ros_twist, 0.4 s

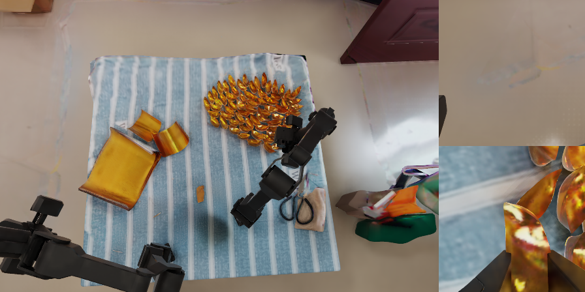R 159 -400 80, 19 31 -93, 81 -59 -3, 17. L 233 398 301, 55 53 -64, 69 -72 -1, 86. Camera 13 -69 1062, 24 -12 -96, -44 -90 0

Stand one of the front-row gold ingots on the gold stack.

right_twist: {linear: {x: -0.012, y: 0.031, z: 0.039}, angular: {x: 0.00, y: 0.00, z: 0.00}}
right_gripper: {position: 0.018}
left_twist: {linear: {x: 0.000, y: 0.000, z: 0.000}, angular: {x: 0.00, y: 0.00, z: 0.00}}
left_gripper: {position: 0.086}
